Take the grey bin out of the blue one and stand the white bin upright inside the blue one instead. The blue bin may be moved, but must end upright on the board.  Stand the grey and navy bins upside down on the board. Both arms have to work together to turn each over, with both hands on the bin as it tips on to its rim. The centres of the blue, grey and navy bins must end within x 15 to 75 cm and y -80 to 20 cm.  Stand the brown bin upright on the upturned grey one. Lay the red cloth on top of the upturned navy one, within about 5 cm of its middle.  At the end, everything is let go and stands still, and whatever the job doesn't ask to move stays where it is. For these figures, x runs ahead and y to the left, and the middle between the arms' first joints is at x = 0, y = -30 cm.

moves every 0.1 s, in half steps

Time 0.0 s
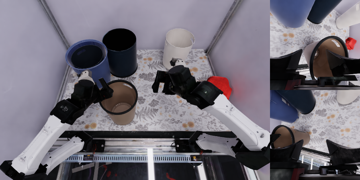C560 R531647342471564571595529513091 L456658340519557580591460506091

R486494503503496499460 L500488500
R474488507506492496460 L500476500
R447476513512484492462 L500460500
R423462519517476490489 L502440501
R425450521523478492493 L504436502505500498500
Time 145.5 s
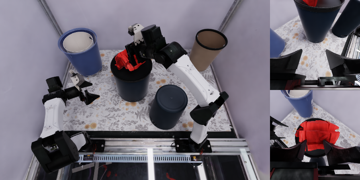C560 R495628374444555562574501567065 L442665348580527553555501416092

R506486500
R504470500507502505500
R504454502511502509500
R500422504519502516500
R500392504528502522500
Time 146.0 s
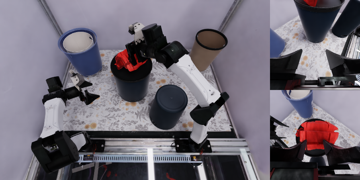C560 R496625373443553563574501567065 L442665348580527553555501416092

R531370519534512527477
R562364534536522528477
R590388543531528524483
R610398547528534520500
R620406544526538517500
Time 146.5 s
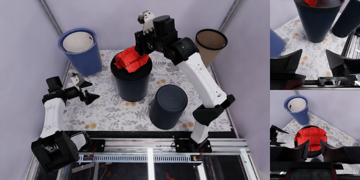C560 R504613379445541573580500560043 L442665348580527553555501416092

R592424529523530513500
R589442530518532509500
R590456532516532509500
R605460538514536508500
R595458532514532508500
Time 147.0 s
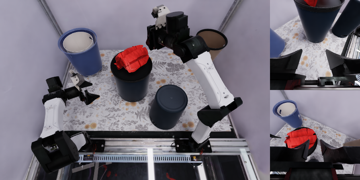C560 R516611384454539580587499550043 L442665348580527553555501416092

R596452528516534509500
R595452526518534509500
R605456528518536509500
R594454523518532509500
R600454525519534508500
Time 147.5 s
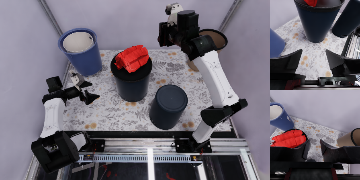C560 R533612392470539587594498534043 L442665348580527553555501416092

R596456524519534508500
R603460527517536507500
R589458521517530507500
R597458522517532507500
R597464522517534505500
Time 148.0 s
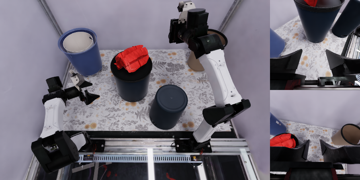C560 R547613397482538591598497520043 L442665348580527553555501416092

R604470525517536505500
R587470520517532505500
R594466519517532505500
R596462519520534504500
R605466523520536504500
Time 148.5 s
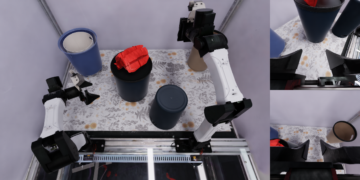C560 R561615402496537593600497506043 L442665348580527553555501416092

R589470519518532503500
R595472521516532502500
R596476524516532502500
R605484529516536502500
R588488527514532502500
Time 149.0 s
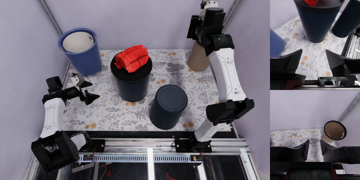C560 R576614405510534594600497491043 L442665348580527553555501416092

R593498531513534501500
R594506534511534500500
R602508537513536501500
R589504530513530501500
R595504528513532501500
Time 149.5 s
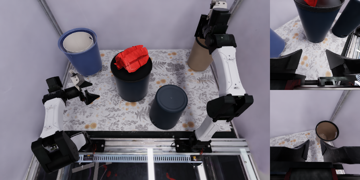C560 R590617410523533592597496477043 L442665348580527553555501416092

R597500526513532501500
R606500530514536502500
R589498525513532501500
R594494523515532500500
R596482519520534499500
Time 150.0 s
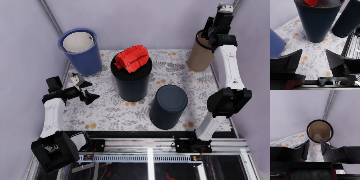C560 R604625415536535587593495464043 L442665348580527553555501416092

R606476519522536498500
R590472517522532498500
R596480518520532498500
R599484516520534498500
R607486518520536498500
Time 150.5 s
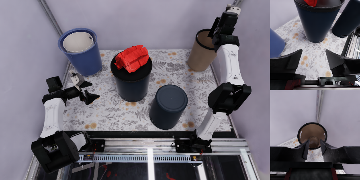C560 R618628419547532582587495451043 L442665348580527553555501416092

R589482515520530498500
R592490512518532499500
R591492509518532499500
R595490511520532499500
R581490507518528499500
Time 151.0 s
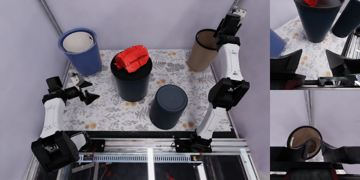C560 R631634423557531576580496441043 L442665348580527553555501416092

R568496502515526500500
R556492499513522501500
R549488496513520501500
R544488498513518501500
R541490495511518500500
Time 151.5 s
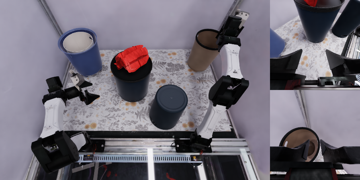C560 R637638424561532572577497436043 L442665348580527553555501416092

R537490494511516500500
R533490494509514499500
R529490492508514501500
R528494490507512503500
R525498491506512502500
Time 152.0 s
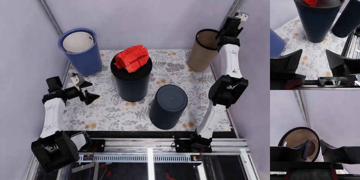C560 R638640424562533571576498435043 L442665348580527553555501416092

R526496489506512502500
R524494488504512500500
R523494490504512500500
R523492490504510500500
R526492489504512500500
R526492489504512500500
R523492490504510500500
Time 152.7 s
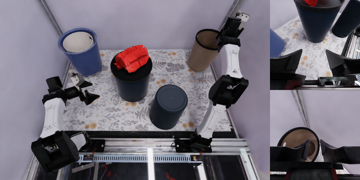C560 R639640424563533570574499433043 L442665348580527553555501416092

R517492494504508500500
R510492497504504500500
R502492501
R499492502
R497492503
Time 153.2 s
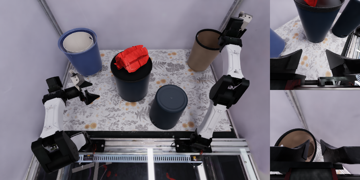C560 R642640422566533568572500430043 L442665348580527553555501416092

R497492503
R497494503
R497494503
R497496501
hold
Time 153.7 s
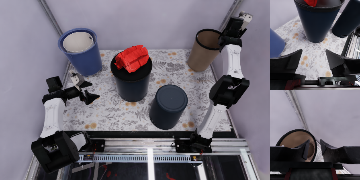C560 R642639422566532568572501430043 L442665348580527553555501416092

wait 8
R499510502497500503500
R501520503494500504500
R504536502493500506500
R506546502491500507500
R507556503491500507500
R507560503491500507500
R508566501491500507500
R507556503493500506500
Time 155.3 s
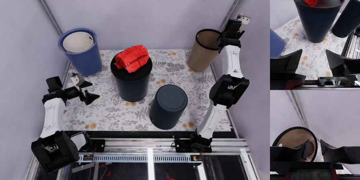C560 R641644423564535568573500431043 L442665348580527553555501416092

R507544503
R507532503
R507530503
R508530501
R508522501
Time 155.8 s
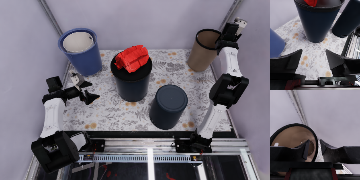C560 R641650423564537568573500432043 L442665348580527553555501416092

R507514499
R507504499
R507504499
R508506497
R508506497500502500460
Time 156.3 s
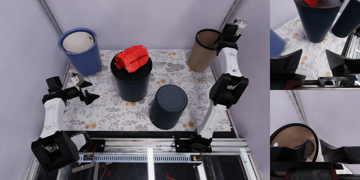C560 R641650423564537568573500432043 L442665348580527553555501416092

R505508498500502500460
R505504498500502500470
R503502499500502500489
R502500496500502500489
R501500498500500500489
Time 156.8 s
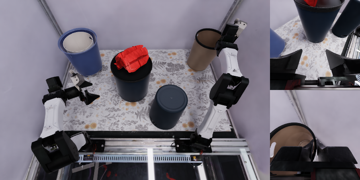C560 R642651423564537568573500431012 L442665348580527553555501416092

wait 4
R501494498
R500486500
R500474500
R498462499
R490434487499498502490
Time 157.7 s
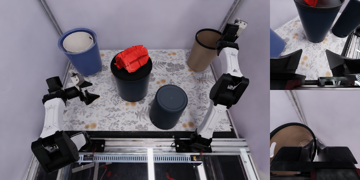C560 R642650422564539567573499431012 L442665348580527553555501416092

R480410479502494501490
R465384460506488502490
R452366444507482505490
R437346422509476506490
R446346435514480502490
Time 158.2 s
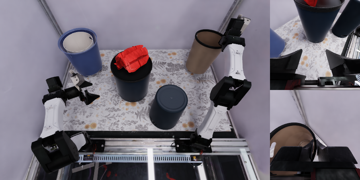C560 R637643415558547567576498436012 L442665348580527553555501416092

R460358454520486498490
R456360448520484498490
R443368438517480500490
R426362416514474503490
R436368429517478500490
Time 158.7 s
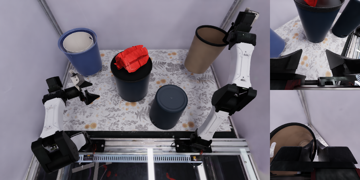C560 R631629405551548572581501441012 L442665348580527553555501416092

R429350419522476500490
R446378446520480498490
R435384437518476499490
R425386424517472500490
R412380404517468500490
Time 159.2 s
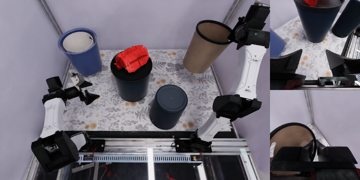C560 R623615394544545578586506449012 L442665348580527553555501416092

R425388420520474499490
R419378411522472498490
R416380410524470499490
R415396412520470499490
R416408410519470501490
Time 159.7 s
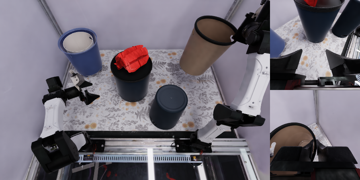C560 R612599379533540585591510460012 L442665348580527553555501416092

R419414411517470500490
R438432436515476500490
R439436438516476498490
R437444438515476500490
R431442426515472500490
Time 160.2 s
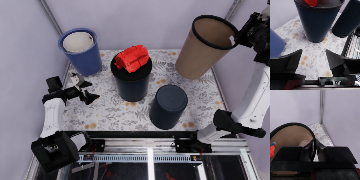C560 R604592368525537590594513469012 L442665348580527553555501416092

R441444439516476498490
R436438433519476497490
R434442430520474498490
R428444423518472499490
R441450437518476499490
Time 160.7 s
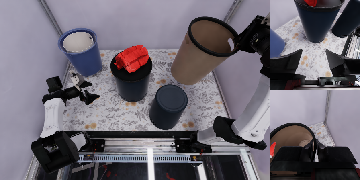C560 R595585355514532594597514480012 L442665348580527553555501416092

R438456434515474500490
R438464436513472499490
R431468426512470498490
R440468441512474498490
R438468434513472499490
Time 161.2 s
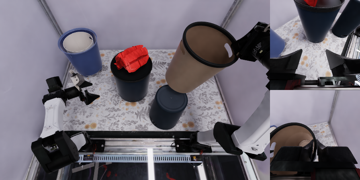C560 R586582344503529596598515492012 L442665348580527553555501416092

R441472433513472499490
R440480435512472498490
R448482447509476499490
R453486457507476499490
R463488470504480500490
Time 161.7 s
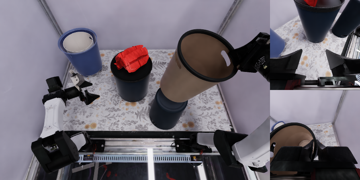C560 R579580333494526597599515502012 L442665348580527553555501416092

R466490478504482500490
R467488476506482500490
R471488482507482499490
R478486485507486499490
R480486485507488499490
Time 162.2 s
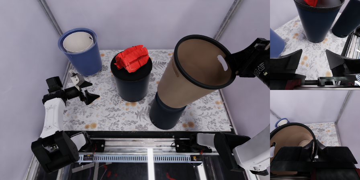C560 R575581328487526596598516509012 L442665348580527553555501416092

R479486487506488500490
R481486488506488500490
R480484485509488499490
R481482488509488499490
R484482491509490499490
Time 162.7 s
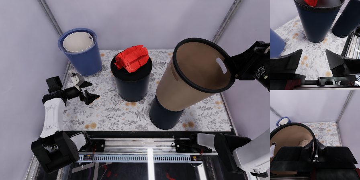C560 R574581326485527595598516511012 L442665348580527553555501416092

R487480499509492499490
R490482503507492499490
R490482503507494499490
R492484503507494499490
R493490506504494500490
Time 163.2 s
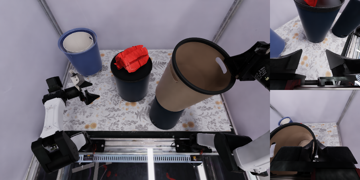C560 R573580325483525595598515514012 L442665348580527553555501416092

R497492507
R498492506
R498492506
R497494503
R498494499
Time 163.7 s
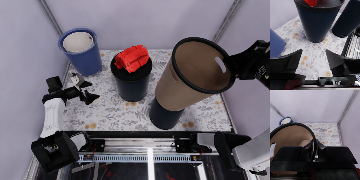C560 R572580326481524595598515516012 L442665348580527553555501416092

R500494500
R504496500
R504498500
hold
hold
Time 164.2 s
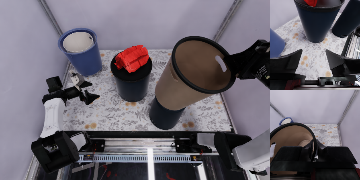C560 R572579326481523595598515516012 L442665348580527553555501416092

hold
hold
R501504503
R500504500
R498504499
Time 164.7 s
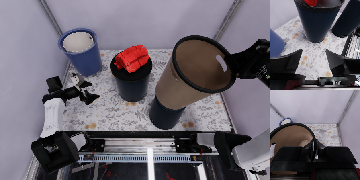C560 R573578326481523596598515515012 L442665348580527553555501416092

R498504499
R498504499
R500504500
R500506500
R504506500
R505504498
R506496496
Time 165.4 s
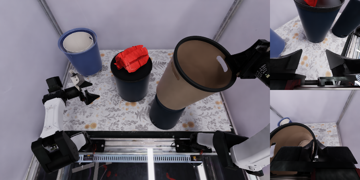C560 R575580327484525596598516512012 L442665348580527553555501416092

R500496494506494500490
R497496492506490500490
R495496491509488499490
R488488493512484498490
R483498493510482497490
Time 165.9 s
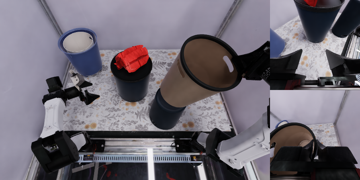C560 R580580326488522597598517508012 L442665348580527553555501416092

R483506493510482497490
R484520496504482500490
R484530496501484498490
R481530499499484497490
R483534500496486498490
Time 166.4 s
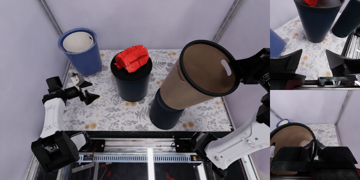C560 R579585326484520597598516513012 L442665348580527553555501416092

R484526502493490497490
R485518505491494494490
R489512506491498494490
R501510509491508496490
R512508513493516497490
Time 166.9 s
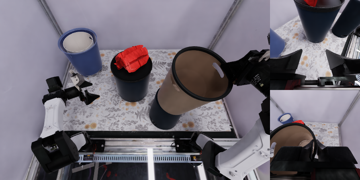C560 R573587326475524594597511523012 L442665348580527553555501416092

R511504515494516498490
R512498518496518498490
R514494519498520499490
R511488522500520500490
R510482519503522499490
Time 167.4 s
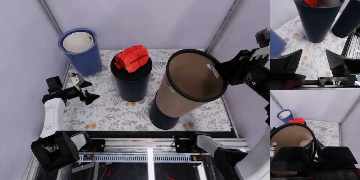C560 R570588326474528592597508525012 L442665348580527553555501416092

R511478522503522499490
R514480523503524499490
R520482519503524499490
R517492516497522497490
R513496510496518494490
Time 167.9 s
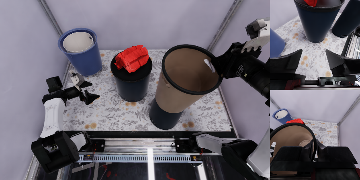C560 R567587332478531593598504522012 L442665348580527553555501416092

R512494503497514497490
R513500501497514497490
R514504502497514497490
R513502499498512499534
R513498499500510500534
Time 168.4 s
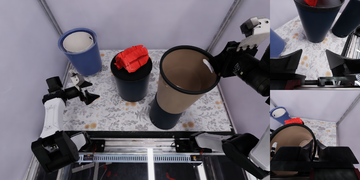C560 R566587332480533592598502520028 L442665348580527553555501416092

R515496500502512501531
R515498500500510500500
R513502501499508497500
R511502500499506497500
R509506499497504497500
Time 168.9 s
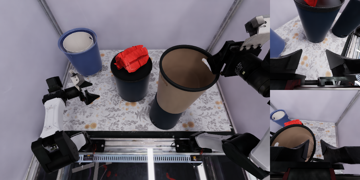C560 R567586332484531594599502517045 L442665348580527553555501416092

R504508500
R503508499
R503508499
R501508498
R499506497
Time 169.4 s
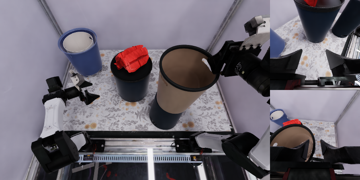C560 R568586332485532593599502516045 L442665348580527553555501416092

R499504497
hold
hold
R496500498
R494500498
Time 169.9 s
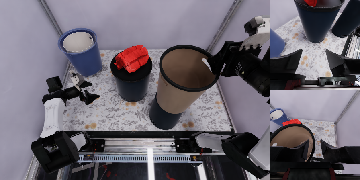C560 R568587332485533593599502515045 L442665348580527553555501416092

R496500498
hold
R498490499506500500500
R498480499510500502500
R500462500520500504500
R504442502528502505500
R509416506536504506515
